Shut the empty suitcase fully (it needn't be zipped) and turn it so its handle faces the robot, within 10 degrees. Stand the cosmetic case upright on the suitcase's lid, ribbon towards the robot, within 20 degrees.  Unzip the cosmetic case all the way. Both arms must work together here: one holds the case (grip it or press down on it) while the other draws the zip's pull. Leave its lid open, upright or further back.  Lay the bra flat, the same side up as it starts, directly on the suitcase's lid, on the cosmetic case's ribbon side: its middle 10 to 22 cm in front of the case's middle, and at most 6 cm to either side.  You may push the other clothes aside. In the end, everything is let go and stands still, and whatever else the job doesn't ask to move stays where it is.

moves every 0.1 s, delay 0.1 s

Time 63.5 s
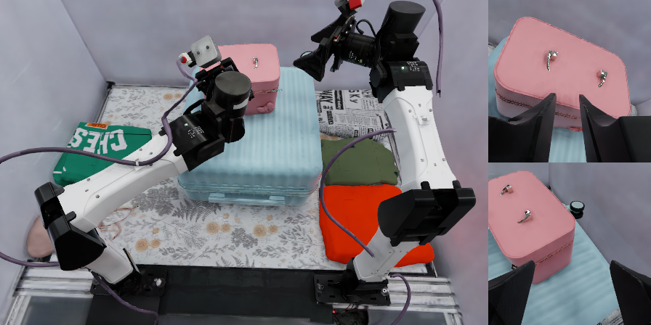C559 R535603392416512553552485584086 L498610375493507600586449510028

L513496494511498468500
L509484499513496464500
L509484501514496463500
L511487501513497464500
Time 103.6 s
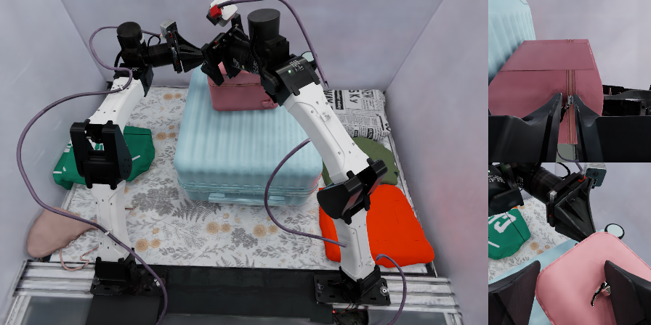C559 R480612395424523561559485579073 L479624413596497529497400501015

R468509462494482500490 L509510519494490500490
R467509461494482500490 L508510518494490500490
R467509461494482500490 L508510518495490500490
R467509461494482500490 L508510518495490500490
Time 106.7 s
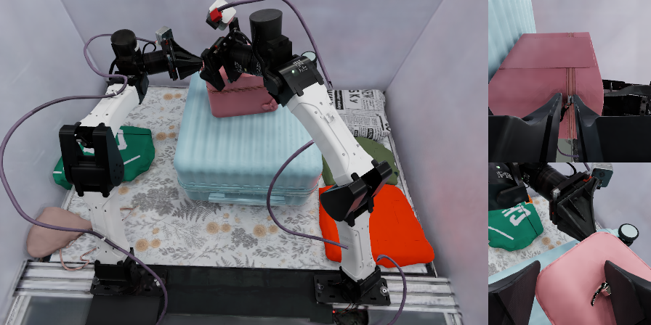C559 R479612389419525552551487585073 L476624406596498529497400503015

R498483497505499503490 L502498500
R498484497505499503490 L503498501
R498484498505499503490 L503499501
R498485498505499503490 L502499501
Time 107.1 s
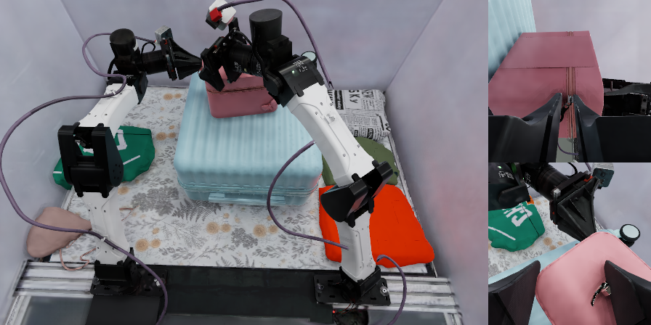C559 R479611388419525552551487585073 L476624406596498529497400502015

R498486499504499503490 L502499502
R498487499504499503490 L502500502
R498487499504499503490 L502500502
R498487499504499502490 L502500502
R498488500504499502490 L502500502
R498492500503499502490 L501499501500500500514
R498496501502499501490 L500499500500500500510
R498496501 L500499500500500500509
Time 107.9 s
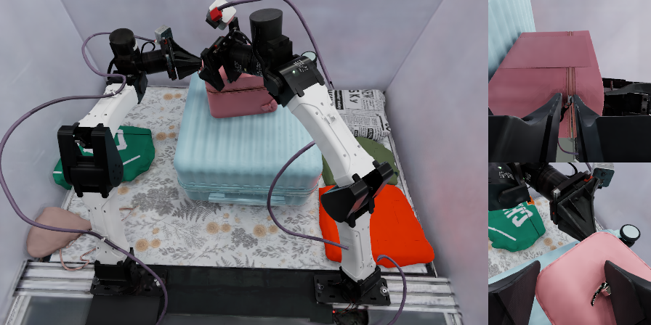C559 R479611388418525552551488585073 L476624406596498529497400501020

R498501502501500500490 L499499500
R498504502500500500490 L497499501
R498506503499500499490 L496499501
R497509503 L495500502
R497512504497500499490 L494501503
R497514504496500498490 L494502504
R498514504496500498490 L494503504
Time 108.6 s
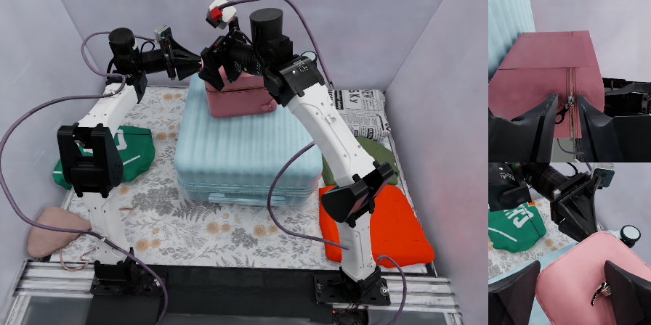C559 R478610388418525552551488585073 L476623406596498528497400501025

R498514505497500498490 L494504505
R498515505497500498490 L495506505
R498515505497500498490 L495506505
R498515505497501498490 L495507505
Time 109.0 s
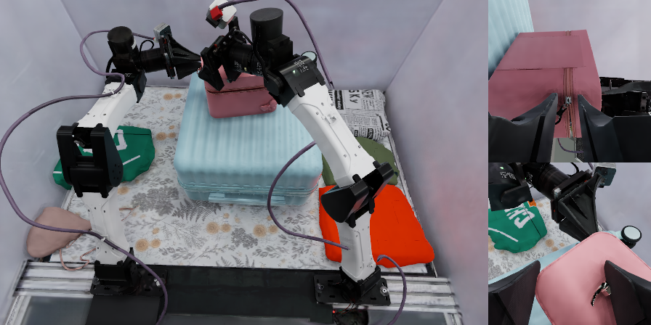C559 R478610387418524552550489586073 L475622405596497528497400500025

R498515505497501498490 L495507505
R498515505497501498490 L495507505
R499514505497501498490 L496507505
R499514506497501498490 L496507506
R500514506497501498490 L497507506
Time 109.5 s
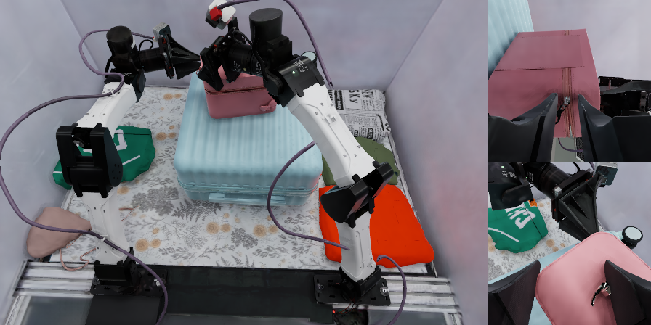C559 R478610387418524551550489586073 L475622405596497527497400499025

R500513506497501498490 L498507506
R502512505497501497490 L499506505
R502510503498501497490 L500504503
R503509502498501498490 L501502502
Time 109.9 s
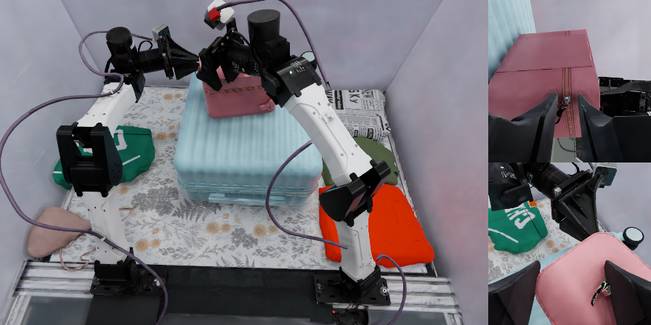C559 R477611388418524551550489586073 L474623406596498528497400500025

R504508501498501498490 L501501501
R504508501498501498490 L501501501
R504508501498501498490 L501501501
R504508500498501498490 L501501501
R504508500498501498490
R503507500498501498490
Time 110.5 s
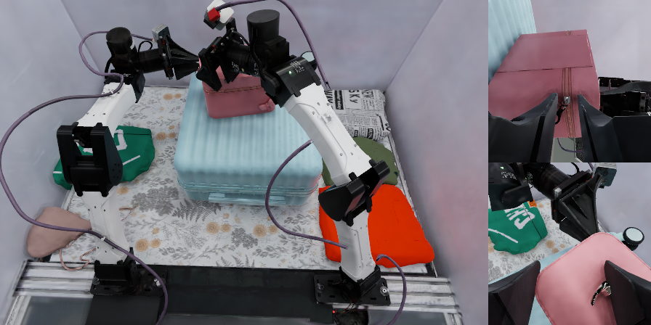C559 R477612389417524551550489586073 L474623406596498528497400501025

R503507500497501498490
R504507500497501497490
R504507500498501498490
R503507500497501498490
R503507500497501498490
R503507500498501498490 L498500501
R503507500498501498490 L495499501
R503506500498501498490 L494499501
R503506500498501498490 L495500503
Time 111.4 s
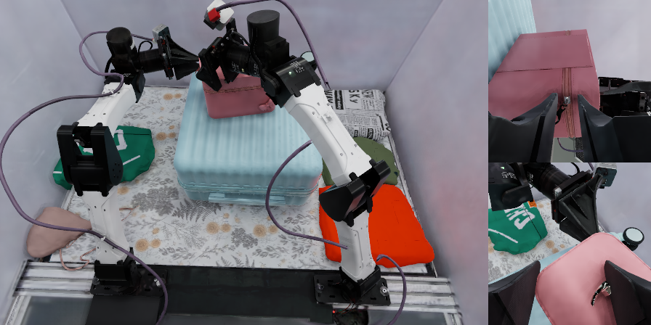C559 R477612389417524551550489586073 L474623406596498528497400501025

R502505500 L495502504
R502505500 L495502504
R501505499 L495502504
R501505499 L495502504
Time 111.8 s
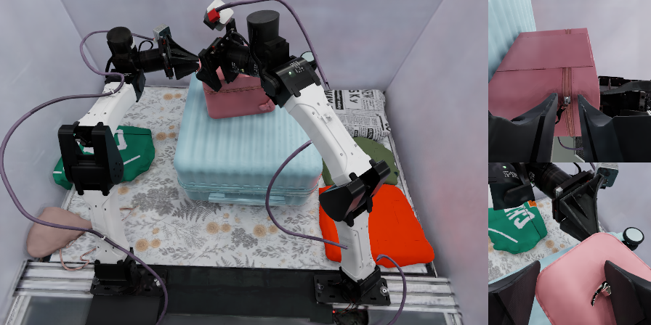C559 R477612388417524551550488586073 L474624406596498526497400501025

R501505499 L495502504
R502505500 L496502504
R502505500 L496502504
R502504500 L496501503
R502505500 L496501503
R502505500 L498501502
R502504500 L499501502
R502504500 L499501502
R502504500 L499501502
R502504500 L499501501
R501504500
R501504499
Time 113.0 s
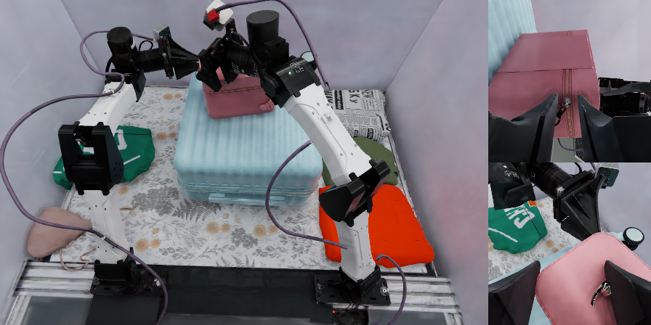C559 R477612388417524551550488586073 L474624407596498527497400501025

R501504499
R502504500 L499503500
R502504500 L499504500
R502504500 L499504499
R501504500 L499504499
R502504500 L499504499500501500476
R502504500 L499504499500501500476
R501505500 L498503499500501500483
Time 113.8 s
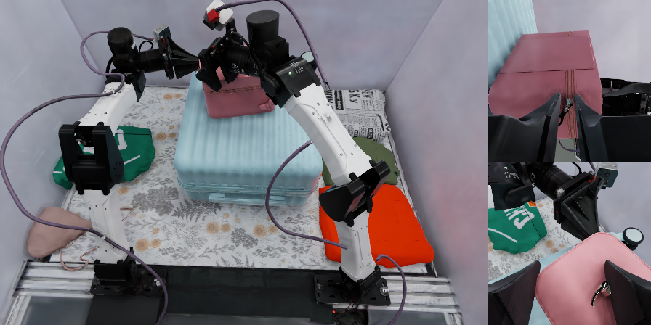C559 R477612388418524551550488586073 L474624407596498527497400501016

R501504499 L499501498500501500486
R501504499 L499501498500501500486
R501504499 L499501498500501500486
R501504499 L499501499
R501504500 L499501499
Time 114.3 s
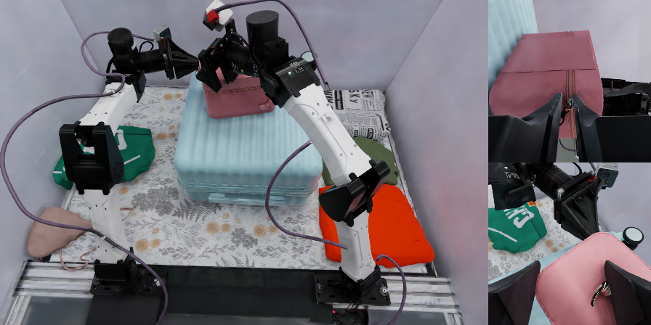C559 R477612388418525551550488586073 L474625407596498527497400501015

R501503500
R501503499
R501503499
R501503499
R501503499
R501503500
R501503500
R501503499
R501503500
R501503500
R498507498495499499490 L498501506497496500490
R494511496493497498490 L498502512495492499490
R492511491493495498490 L500503518495491499490
R489510485492494499490 L501504523495491499490
R486510479492491500490 L506505528495491499490
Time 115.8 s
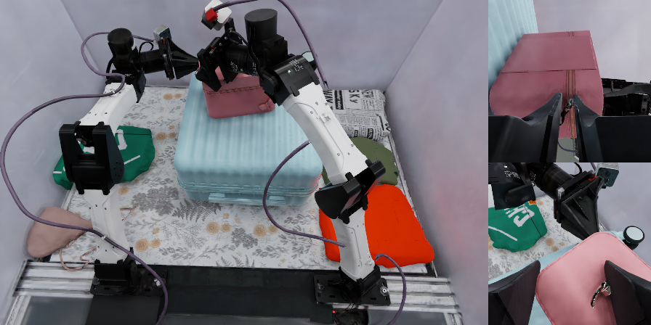C559 R476612389418526551550488586073 L474625407596498527497400502015

R484509475492489501490 L509505531495491499490
R483509474492489501490 L509505530495489499490
R482509474492489501490 L512505527495490499490
R481509474492489501490 L513505524495490499490
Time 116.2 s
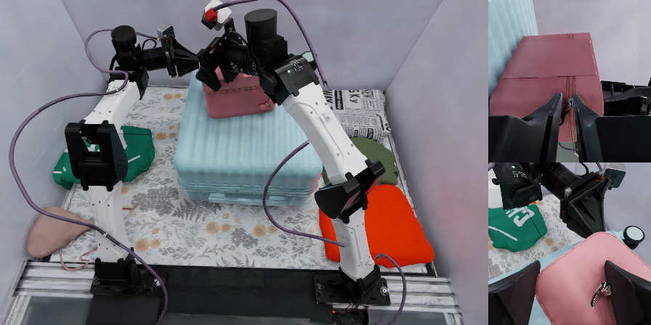C559 R476612389418526551550488586073 L475625409597498524497400502015

R481509474492488501490 L516504524495491499490
R480509474492488501490 L515504522495491499490
R480509474492488501490 L514504523495489499490
R480509474492488501490 L514505524495488499490
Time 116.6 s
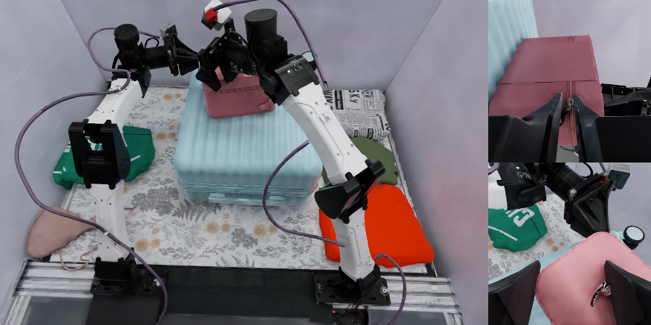C559 R476612389418526551550488586073 L477625411597498523497400502015

R480509474492488501490 L515505524495487500490
R481509474492488501490 L516505525495487500490
R481509474492488501490 L517505526495487500490
R480509474492488501490 L515505525496487499490
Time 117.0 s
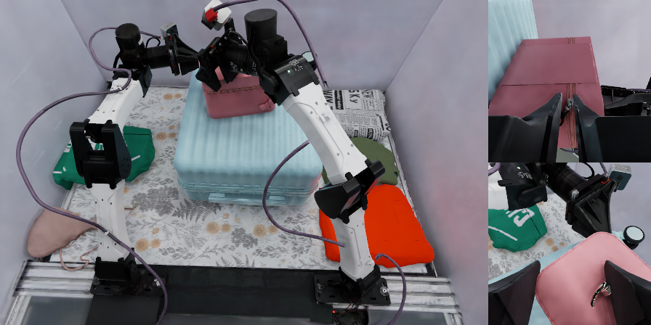C559 R476612389418526551550488586073 L477625411597498524497400503015

R480509473492488501490 L514505524497487499490
R480509474492488501490 L512505523497487500490
R480509474492488501490 L512505523497487500490
R481508474492488501490 L512505523497487500490
R481508473492488501490 L512505523497487500490
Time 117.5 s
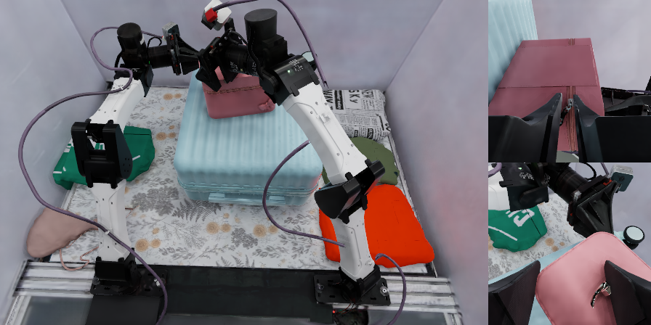C559 R476612389418526551550488586073 L478625411597498524497400504015

R480509473492488501490 L510504523497487500490
R481509473492488501490 L508505522497488500490
R481509473492488501490 L507505521498488500490
R480509473492488501490 L507505521498488499490
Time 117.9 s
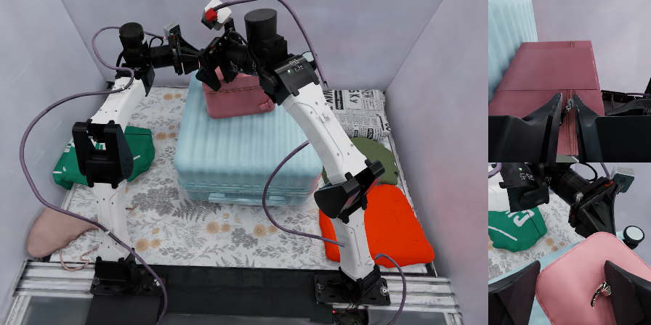C559 R476612389418526551550488586073 L479625412597499524497400505015

R480509473492488501490 L507505521498488499490
R487500484496492502490 L505504517498490500514
R493491495500497503490 L504503513499492500500
R497485503502499503490 L503502510499494500500
R496486503502500503490 L502500497500502500500
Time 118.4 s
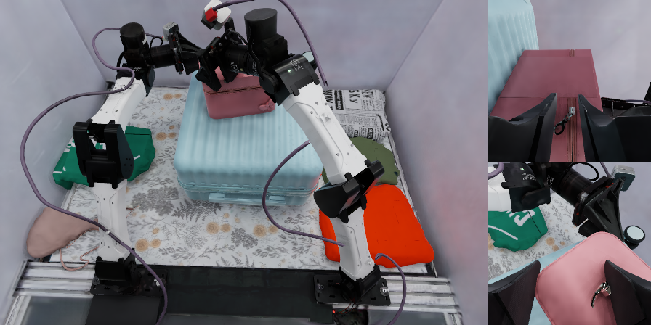C559 R476612388418527550549489586073 L479626415595499530497400505027

R497488503502500503490 L500497486501508500500
R497488500503499504490 L500496486501508500500
R498487500503499504490 L501496487501508500500
R497485500501499506490 L493496489501506500500
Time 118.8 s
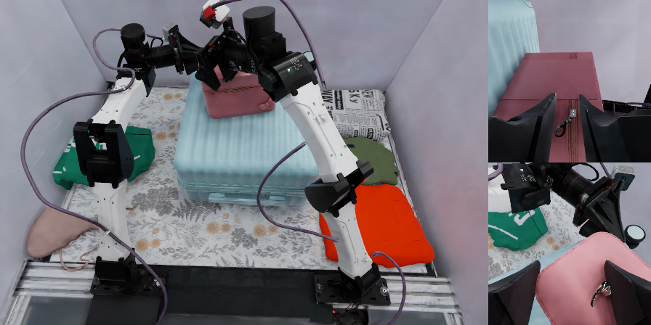C559 R476612389418528550549489586073 L479626415595499530497400506027

R497482500499498508490 L484495490501506500500
R497480500498498511490 L477495491501505500500
R496479500497497513490 L472494491501505500500
R495478500496497514490 L471492478502500501491
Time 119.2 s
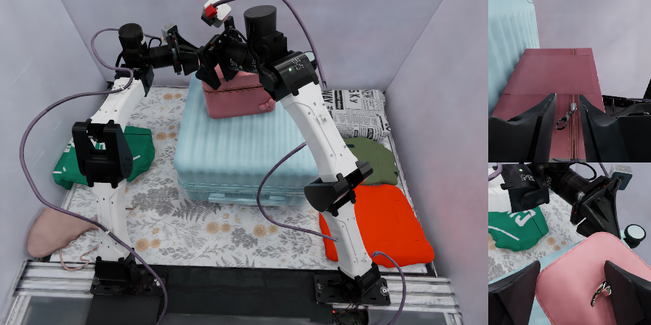C559 R476612389418527551550491586073 L477626414596499529497400506027

R494477500495497515490 L475490464502496501491
R494478499496497514490 L484488458502496501492
R495477499496497514490 L486470451508493502488
R495477499496498515490 L486459450514490503489
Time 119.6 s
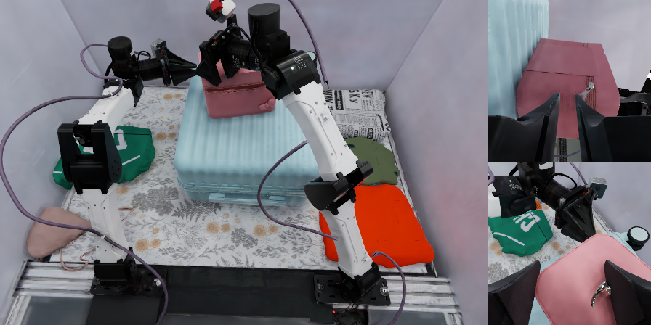C559 R476610390417524550550497586073 L469632409594503534497402517018

R495478499496498514490 L485466455513490503493
R495477499496498515490 L487472455512488503493
R496477500496498514490 L491478457510486503493
R496479498497498512490 L495488466507489502500
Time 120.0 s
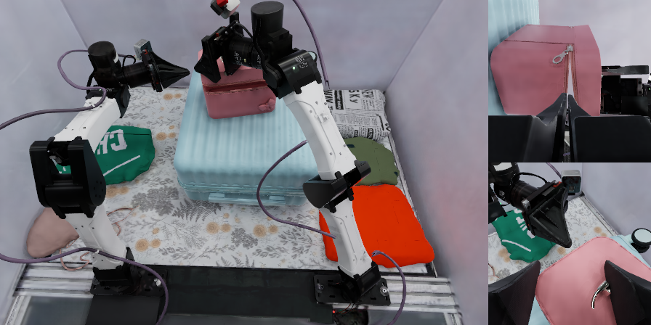C559 R476608391415520549551504586073 L465624397590502544497401511002

R496479497497498511490 L502486468508488502500
R496479497496498511490 L506485473509488502500
R496479498496498512490 L509492472507488502500
R497479496497498510490 L514489477507492502500
